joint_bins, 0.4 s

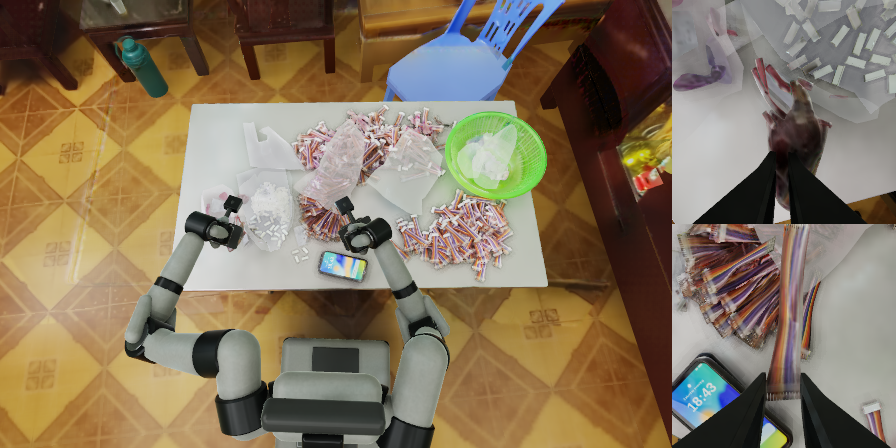R joints -10 13 -24 -115 37 89 19, 464 -44 94, 34 21 -92, 51 -86 0, 24. L joints -20 59 -19 -108 63 75 6, 439 318 96, 21 -4 -98, -30 -95 -3, 8. Camera 67 -21 1280, 33 2 -94, 3 -100 -1

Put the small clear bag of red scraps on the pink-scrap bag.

105 115 104 157 124 124 117 52 107 84 140 196 140 128 167 9
